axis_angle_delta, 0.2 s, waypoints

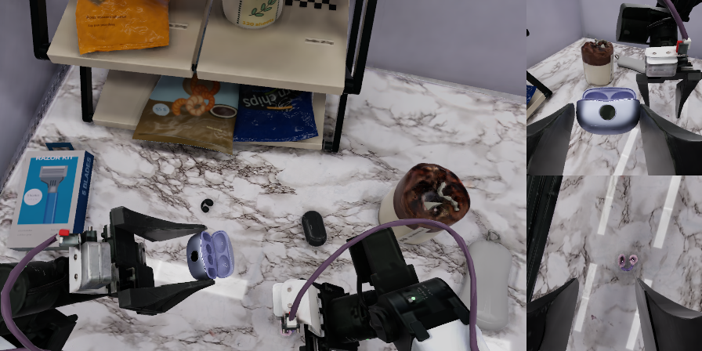R 206 -57 88, -29 69 -67, 95 29 -12, 58. L 251 104 233, 43 -88 18, -90 -44 -1, 63. Camera 156 -5 777, 38 10 -92, 25 -97 0

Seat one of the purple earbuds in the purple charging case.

right position: 1.0 1.1 -3.4; rotation: 0.82 -0.31 0.48 9.3; gripper: 5.8
left position: 0.1 0.1 -0.4; rotation: 0.32 0.88 0.36 1.3; gripper: 2.2
